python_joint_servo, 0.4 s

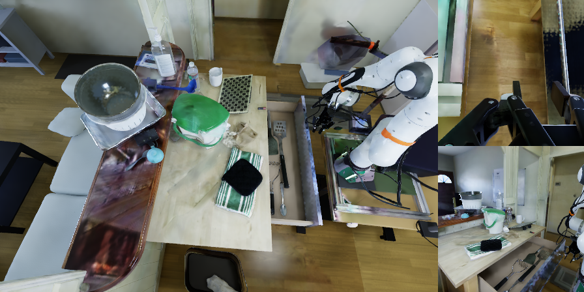R joints -26 4 -42 -159 34 131 -13, 160 -216 -99, 21 50 -84, 97 0 24, 40. Camera 706 513 1014, 5 -45 -89, -99 -11 0
arm.servo_j([-0.453, 0.065, -0.737, -2.770, 0.596, 2.292, -0.221])
arm.gripper.move(0.040)

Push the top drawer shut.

arm.servo_j([-0.438, 0.226, -0.649, -2.708, 0.754, 2.336, -0.306])
